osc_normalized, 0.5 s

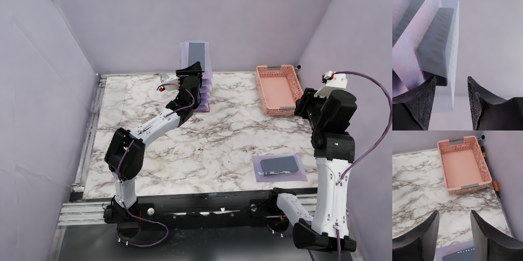R 283 -358 371, 94 -18 -30, -19 -98 0, 43. L 507 10 309, 100 5 -5, 5 0 100, 42. Camera -148 45 959, 49 -3 -87, -4 -100 1

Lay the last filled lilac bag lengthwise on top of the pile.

[0.000, 0.000, 0.000, 0.000, 0.000, 0.000, 0.01, 0.002, 0.011, 0.000, 0.000, 0.000, 0.000, -0.01]
